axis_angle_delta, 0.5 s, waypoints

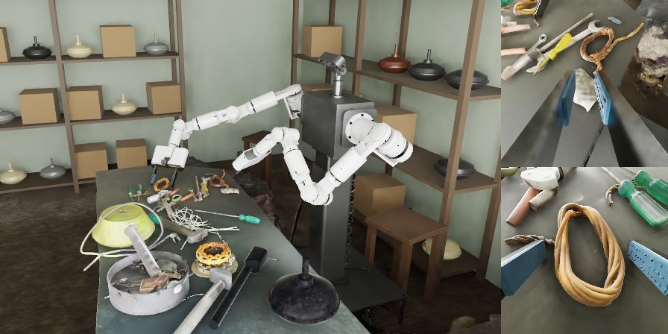R 732 -271 16, 42 59 -69, 83 -56 2, 91. L 443 -79 98, 36 -63 -69, -86 -50 1, 20. Camera 1035 1737 821, -32 -88 -34, -94 34 0

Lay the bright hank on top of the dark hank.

right gripper: 4.5
left position: 0.2 0.2 0.1; rotation: 0.01 -1.00 0.02 0.3; gripper: 2.0
